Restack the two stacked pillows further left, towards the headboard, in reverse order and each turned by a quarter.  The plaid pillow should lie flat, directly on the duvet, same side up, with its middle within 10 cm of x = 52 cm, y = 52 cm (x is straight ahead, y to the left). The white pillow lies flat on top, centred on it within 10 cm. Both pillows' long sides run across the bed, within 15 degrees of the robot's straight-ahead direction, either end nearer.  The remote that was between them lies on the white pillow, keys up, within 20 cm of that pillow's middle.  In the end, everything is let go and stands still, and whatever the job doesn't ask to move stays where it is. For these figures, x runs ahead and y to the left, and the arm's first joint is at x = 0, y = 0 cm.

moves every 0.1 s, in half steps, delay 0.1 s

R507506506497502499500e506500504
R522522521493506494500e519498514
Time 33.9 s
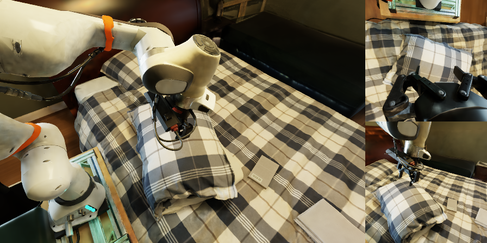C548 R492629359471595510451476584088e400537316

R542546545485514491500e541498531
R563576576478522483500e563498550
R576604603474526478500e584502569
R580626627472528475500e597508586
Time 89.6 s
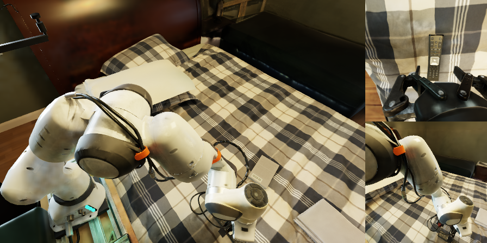C548 R555717300499600501583500556088e471573316

R507500501
R504500500
hold
R500502496
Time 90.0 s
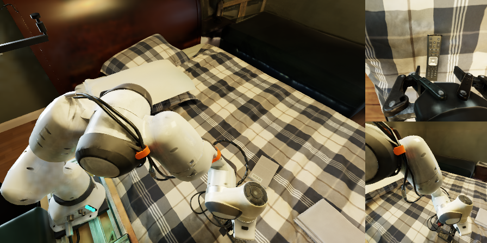C548 R556717301500600501582499557088e471573316

R500502496
hold
hold
hold
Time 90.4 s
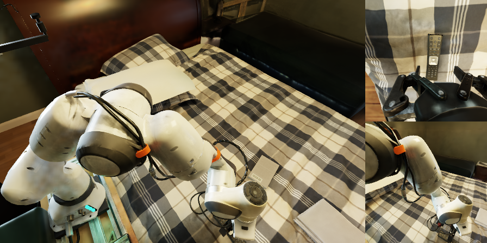C548 R555717300500600500582500557088e471573317

hold
R500532500498502501488
R500562500499502503488
R502576499499502503491
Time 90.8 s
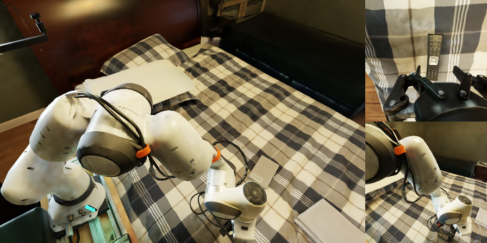C548 R555718300500600500582500557081e471574317

R506592500
R514598497500504500500
R516588498
R519562499499504498460
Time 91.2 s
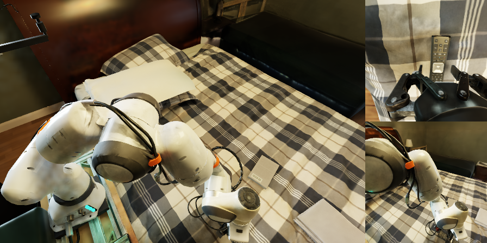C548 R553731300499600500582501557076e475581317

R520534501499504498460
R520512501502504499460
R516502502502504499460
R512500502500504500460
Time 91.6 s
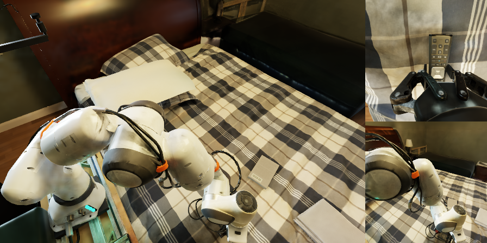C548 R554737300500600499582501557051e478586317

R509500501501504502460
R509500501501504502460
R507500501501504502460
hold
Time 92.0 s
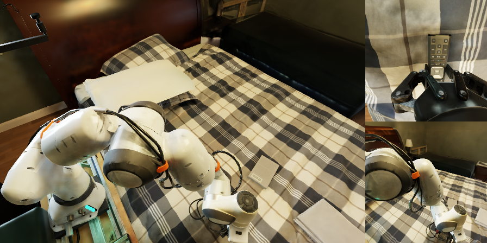C548 R555737300500600499582500557051e478586317

hold
hold
R496500502
R496454502
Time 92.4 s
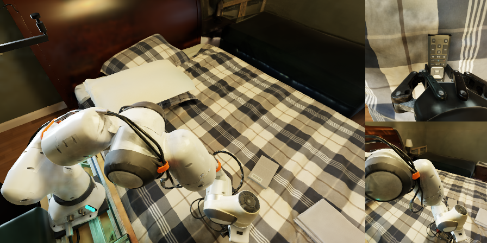C548 R556737300500600499583501555051e478586317

R496408502
R496364502
R492330501
R480316499
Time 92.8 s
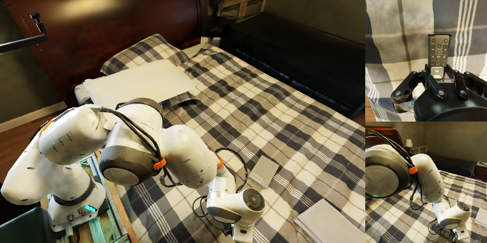C548 R559728300500600500583500555051e476582317

R471362499
R465368499
R463370500
R468356500
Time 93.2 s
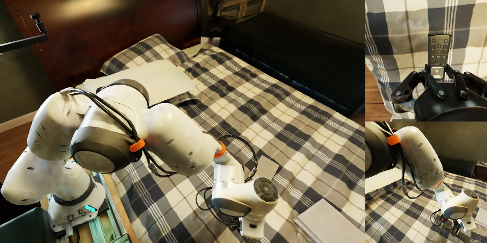C548 R560707300500600501584499555051e468569317

R470338499
R472328501
R470326501
R470330501
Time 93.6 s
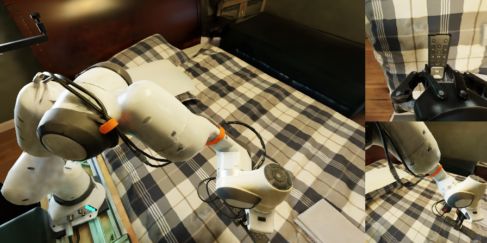C548 R560686300499600501583500555051e459559318

R472382501
R474430500
R478474498
R480498498
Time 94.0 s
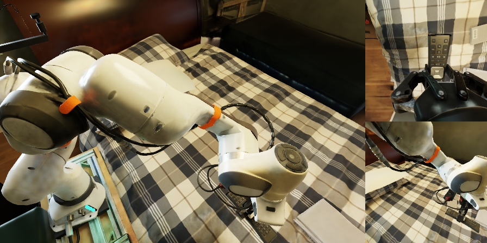C548 R558668301500600501583500555051e451552319

R482504499
R486500497
R491496499
R494492500
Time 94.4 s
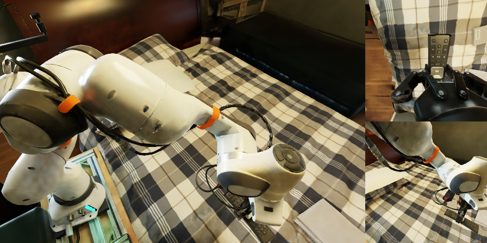C548 R556669300498600500583502555051e451552319

R498492501
R500492500
R502496499
hold
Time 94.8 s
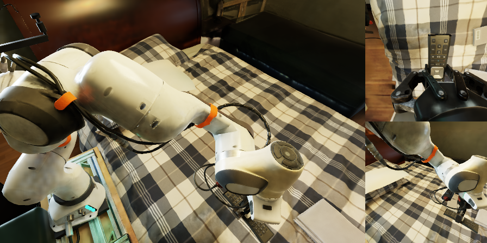C548 R556668301499600500583501556051e450551320

R502504499
R502504499
R502504499
hold
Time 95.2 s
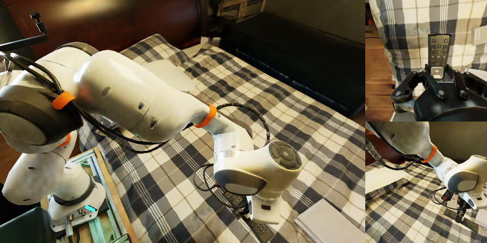C548 R556668301499600500583501556051e449551320

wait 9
R506500509e505502502
R517500536e508506510
R529498581e513510523
R543496638e523516540
R550496693e528522558
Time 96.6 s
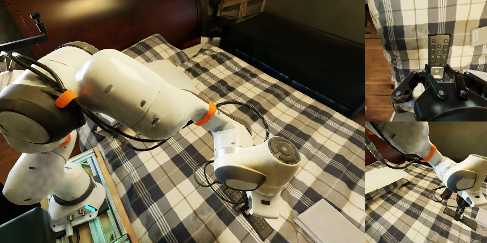C548 R557668306500600500583500556051e450551322

R550494745e533528575
R537494787e532534590
R522496709e526528569
R505496731e523532577
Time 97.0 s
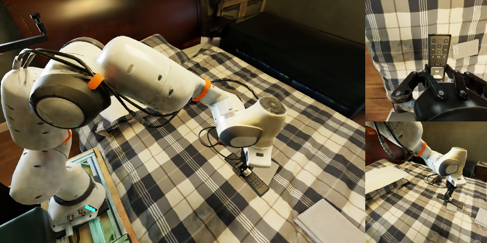C548 R563667348502600500582498557051e452554333

R483494762498502505490e517536590
R484494699498502505490e513530570
R455494756e505536591
R419494794496502506490e495542606
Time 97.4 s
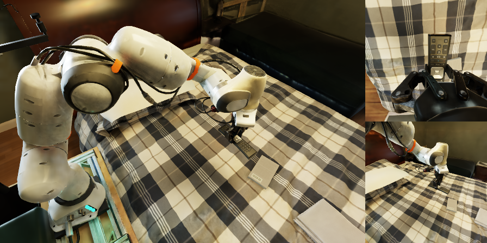C548 R561666379502600501582498557050e453557344

R434496725496502506490e497536583
R397496766495502504490e484542599
R356496787497504503490e472546611
R386496715497504503490e478538584
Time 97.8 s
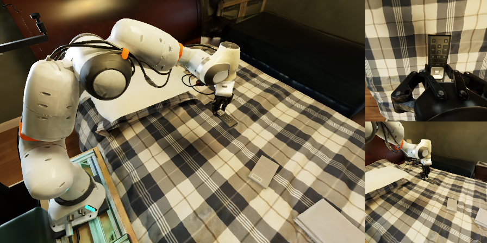C548 R547665420502600501582498556050e450561358

R341496741495502504490e462544597
R301496749495504504490e449550603
R346498684495504504490e463542578
R304498698495502504490e446546585
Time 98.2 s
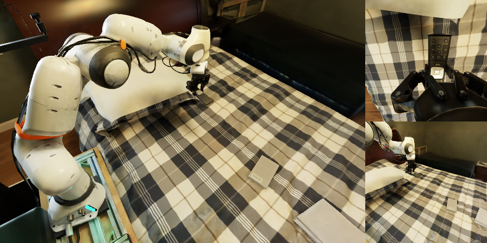C548 R521665458502600501583498556050e443566371

R274498693495504504490e433550585
R329498638497504503490e450540563
R296498641e436544567
R279500631495504504490e429544564
